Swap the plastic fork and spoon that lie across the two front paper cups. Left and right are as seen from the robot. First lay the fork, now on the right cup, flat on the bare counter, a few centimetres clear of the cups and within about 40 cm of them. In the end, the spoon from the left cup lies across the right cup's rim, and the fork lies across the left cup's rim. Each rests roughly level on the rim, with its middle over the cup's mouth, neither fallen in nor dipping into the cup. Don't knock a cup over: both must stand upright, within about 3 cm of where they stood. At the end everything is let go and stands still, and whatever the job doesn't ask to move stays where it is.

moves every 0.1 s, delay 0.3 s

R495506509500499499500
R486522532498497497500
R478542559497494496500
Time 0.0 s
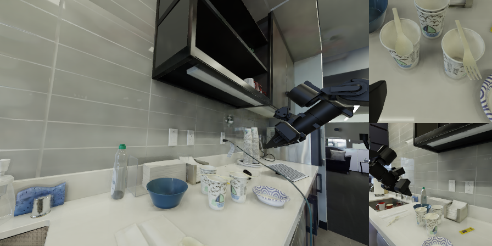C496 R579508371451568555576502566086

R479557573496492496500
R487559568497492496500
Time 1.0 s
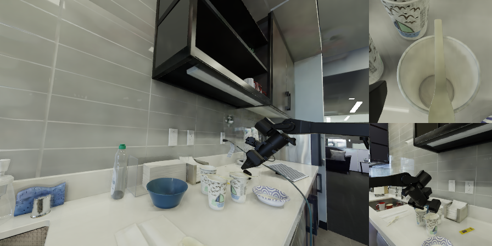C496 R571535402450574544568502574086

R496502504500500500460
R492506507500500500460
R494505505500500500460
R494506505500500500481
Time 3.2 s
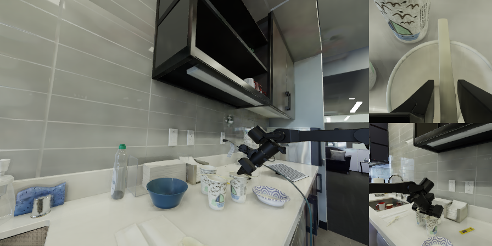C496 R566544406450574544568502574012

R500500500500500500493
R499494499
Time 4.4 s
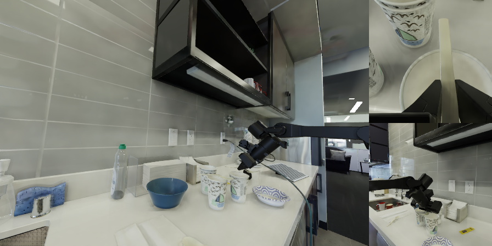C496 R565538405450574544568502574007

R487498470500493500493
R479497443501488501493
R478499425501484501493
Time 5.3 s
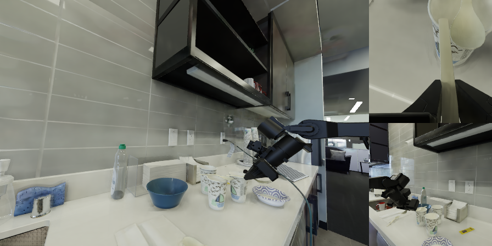C496 R556537371439573531548502588007

hold
hold
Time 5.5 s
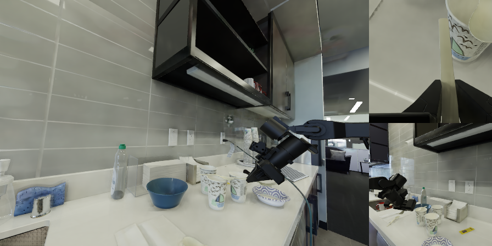C496 R555538366438573529544502590007

R499503500
R497514500
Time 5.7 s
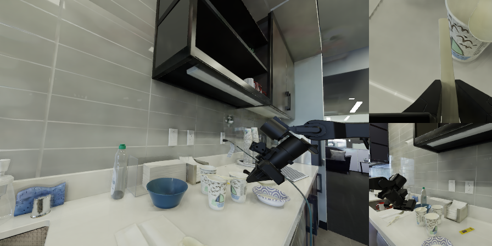C496 R555538366438573529544502590007

R495529498500499500493
R495541496500498500493
R496546493500498500493
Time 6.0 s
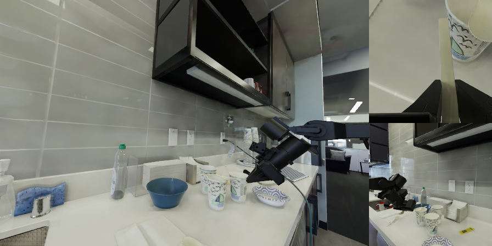C496 R555539366438573529544502590007

R499547491500498500493
R501544490
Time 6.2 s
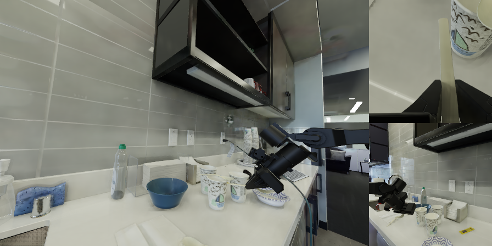C496 R554543366438573529544502590007

R503536490500498500493
R503522493
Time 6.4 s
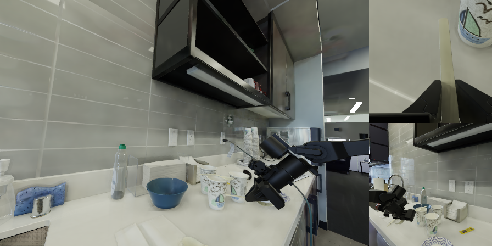C496 R554552365438573528543502590007

R501509497
hold
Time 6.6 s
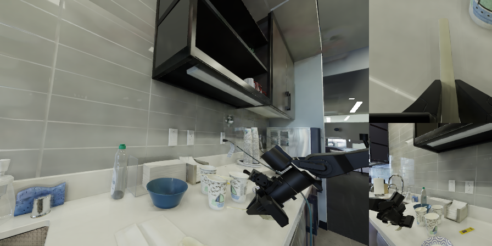C496 R554563362437573527542502591007

hold
hold
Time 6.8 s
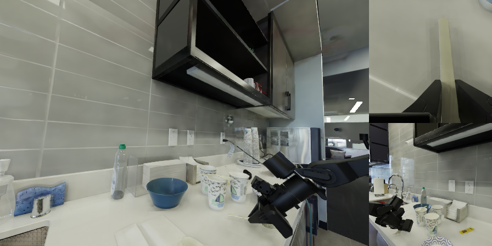C496 R554567361437573527541502591007

hold
hold
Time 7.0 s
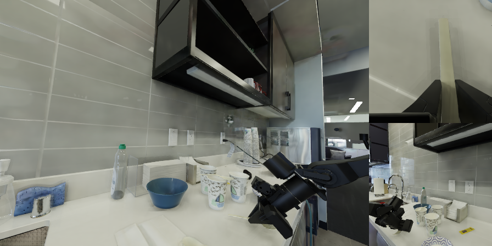C496 R555567361437573527541502591007

R500504500
R500506500
R500508500
R500507500
R500507500
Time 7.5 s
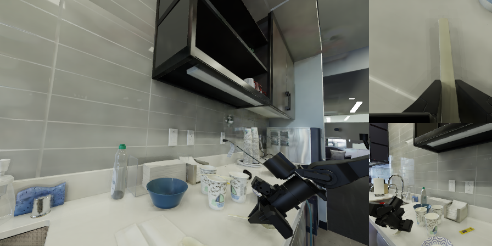C496 R554567361436572527541502591007

R500506499
R500505499
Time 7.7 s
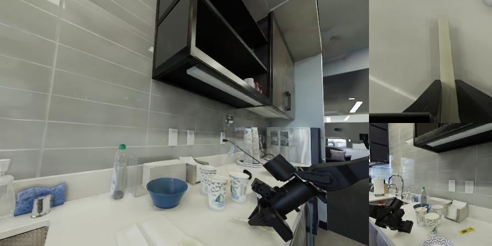C496 R554569361436572527541502591007

R501505499
R500504499
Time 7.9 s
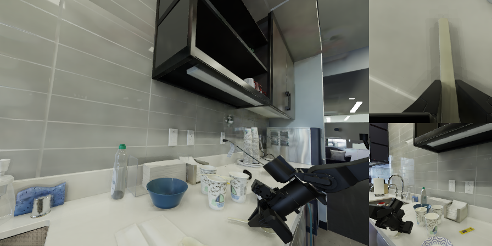C496 R554570361436572527541502591007

R500503500
R500502500500500500525
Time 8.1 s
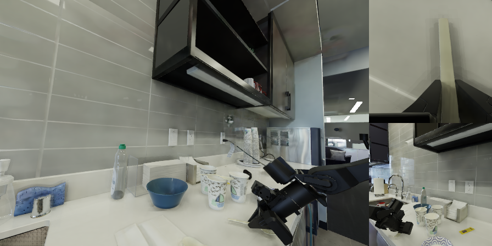C496 R554570361436572527541502591007

R500501499500500500525
R501501499500500500521
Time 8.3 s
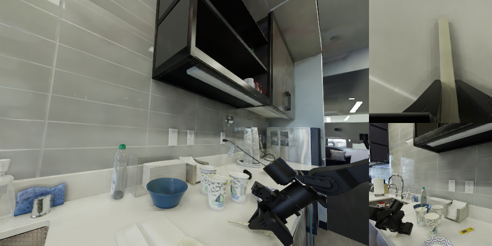C496 R554571361436572527541502591007

hold
hold
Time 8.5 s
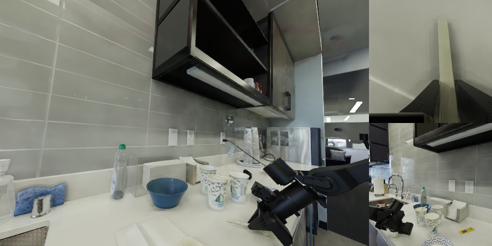C496 R554571361436572527541502591021

hold
R500494500
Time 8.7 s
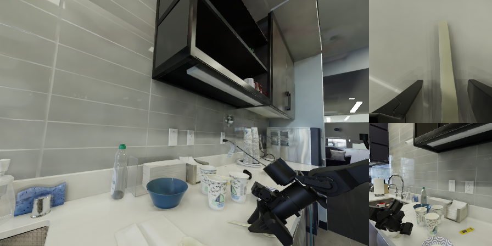C496 R554571361436572527541502591032

R500488500
R500489500
R499494500
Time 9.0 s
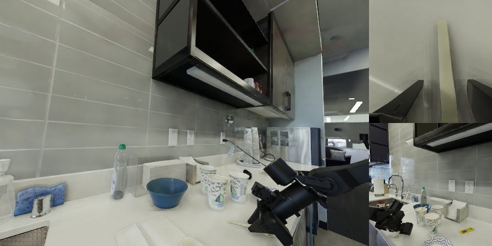C496 R554571361436572527541502591031

hold
hold
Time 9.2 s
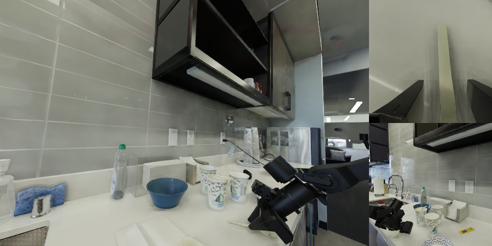C496 R555569361437572527541502591031

hold
hold
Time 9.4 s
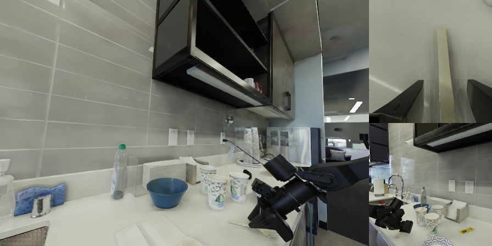C496 R554568361436572527541502591031

R499496502
R496487506
R492474511500502500500
R491464514
R491458516500503500500
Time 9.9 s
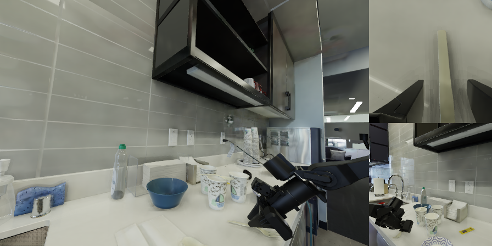C496 R554567361436572527541502591031

R492455515
R495457513500503500500
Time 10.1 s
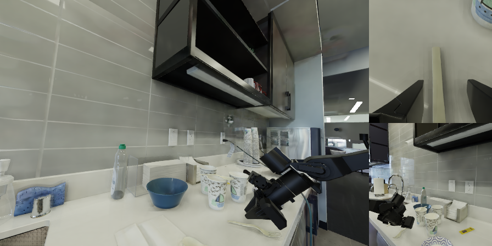C496 R552561363437572528542501591031

R497461510
R500470508501502500500
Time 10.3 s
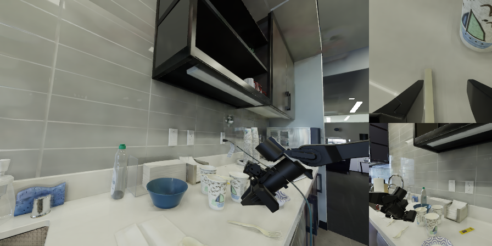C496 R551555366437572529543501590031

R500482504
R500494501
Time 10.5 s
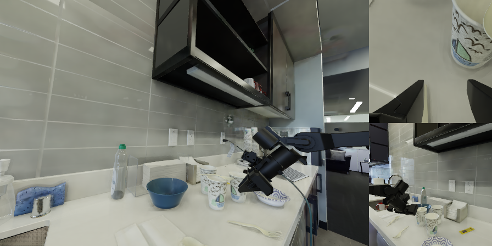C496 R549544369438572530545501589031

hold
hold
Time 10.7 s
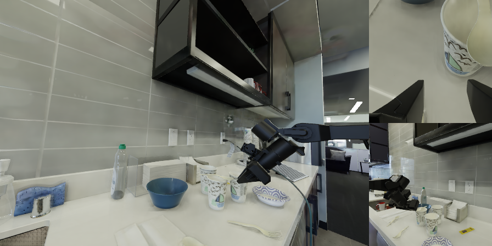C496 R549539371438572531546501589031

hold
hold
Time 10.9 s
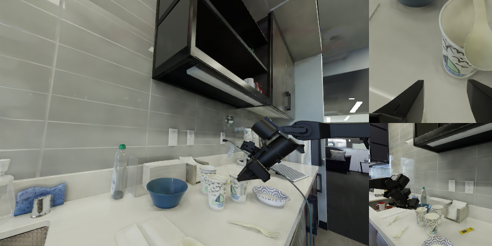C496 R549538371438572532546501589031

R498498505
R492494516500503500500
R486490529500505501500
R484489535500507501500
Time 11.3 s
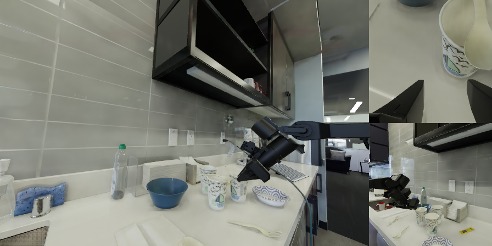C496 R549538371438572532546501589031

R485492533500506501500
R490496522500504500500
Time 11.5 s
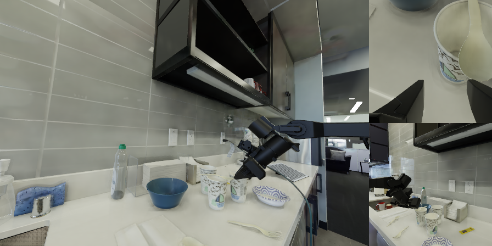C496 R547537375439572532548501588031

R496499510
R499499502
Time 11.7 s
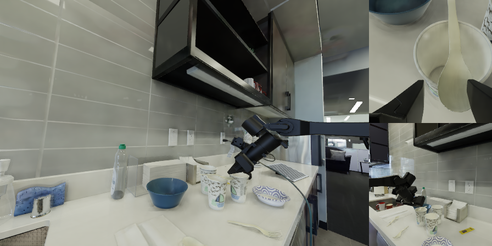C496 R545535381440572535551501586031

hold
hold
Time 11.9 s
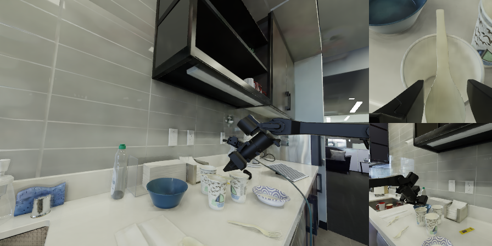C496 R543535386441572537554501584031

hold
hold
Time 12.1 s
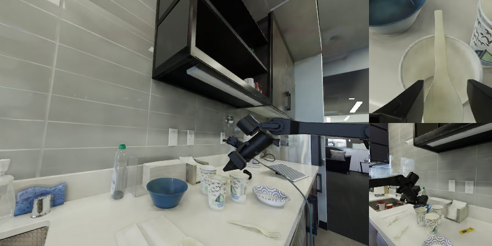C496 R543535386441572537554501584031

R495502504
R490503506
R491503505
R491504505
R490505507
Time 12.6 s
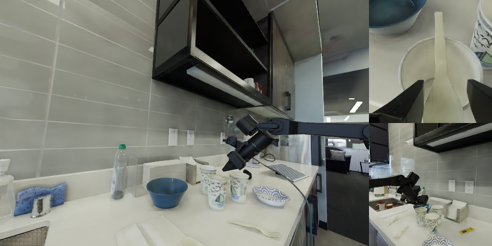C496 R542535387441572537554501584031

R491504506
R492504506
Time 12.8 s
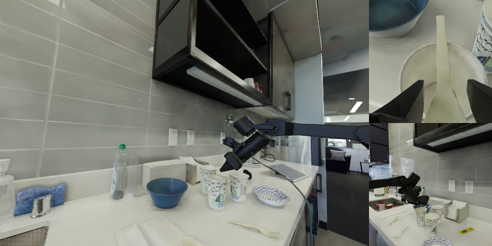C496 R539536388441572536554502584031

R491506506
R492505505
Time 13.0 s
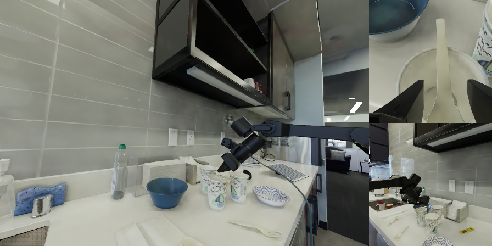C496 R538537389441572536554502584031

R493507504
R494506504
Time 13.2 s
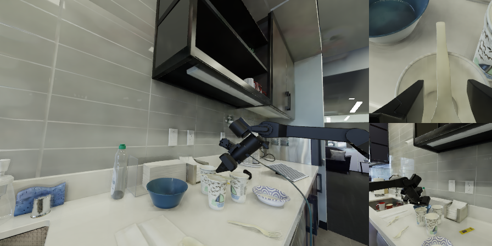C496 R536538390441572536554502584031

R494507504
R496506502
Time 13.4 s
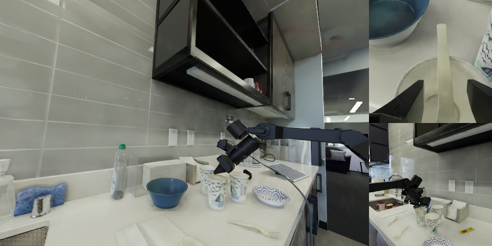C496 R534539391441572536554502584031

R497505502
R497506501
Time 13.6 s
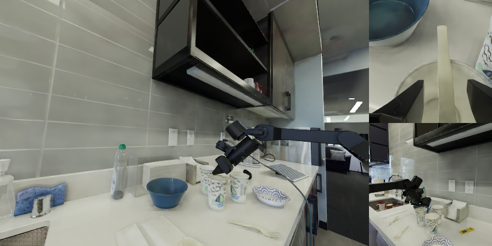C496 R533541392441572536554502584031

R499505501
R500504501
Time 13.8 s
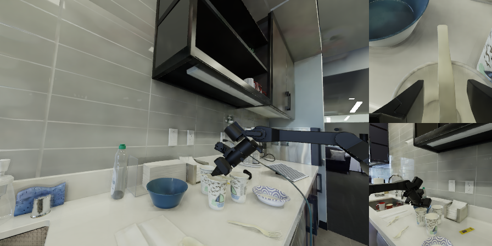C496 R532542393441572536554502584031

R500503501
R499503501
